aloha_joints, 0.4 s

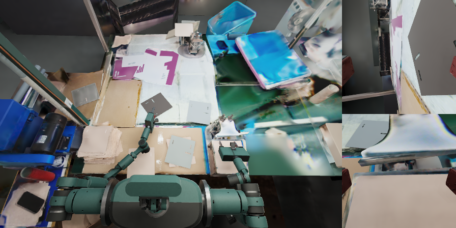R joints 89 -82 64 148 -16 -96 -159, 322 -420 203, 79 0 -61, -1 -100 -2, 86. L joints -92 -108 132 -74 81 33 15, 598 76 86, 95 -22 -23, -23 2 -97, 86. Camera 18 -36 1186, 46 -2 -89, 1 -100 2
[-1.598, -1.892, 2.298, -1.297, 1.419, 0.573, 0.267, 1.00, 1.559, -1.431, 1.118, 2.590, -0.283, -1.680, -2.769, 1.00]

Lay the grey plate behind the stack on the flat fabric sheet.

[-1.696, -1.881, 2.294, -1.256, 1.155, 0.557, 0.419, 1.00, 1.559, -1.431, 1.118, 2.590, -0.283, -1.680, -2.769, 1.00]
